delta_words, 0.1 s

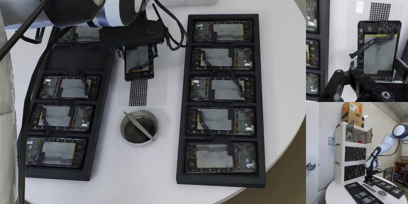R -130 803 665, 2 100 0, -100 2 -4, 71. Camera 864, -10 83 54, 99 12 0

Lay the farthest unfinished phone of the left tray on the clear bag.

R right 4 down 19 near 10 cw 6 tipleft 1 close 22
